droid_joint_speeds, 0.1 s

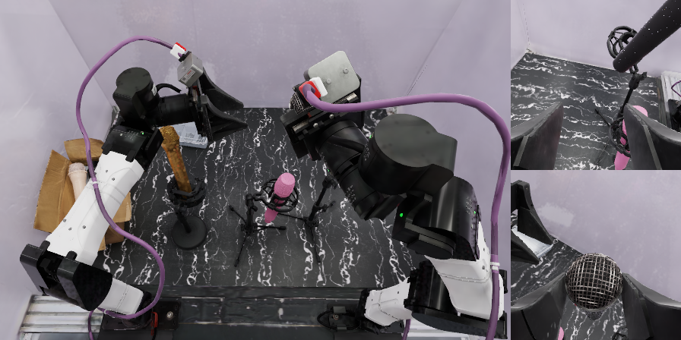R joints 66 86 136 -50 43 -20, 237 -74 574, 92 39 0, 37 -86 35, 51. L joints -18 88 93 1 61 -11, 342 37 439, 19 -98 5, -98 -19 10, 59. Camera -82 4 899, 53 0 -85, 1 -100 1

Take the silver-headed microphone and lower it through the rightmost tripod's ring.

[0.09, 0.02, 0.04, 0.01, 0.38, -0.15, 0.88, 0.00, 0.00, 0.00, 0.00, 0.00, 0.00, 0.32]
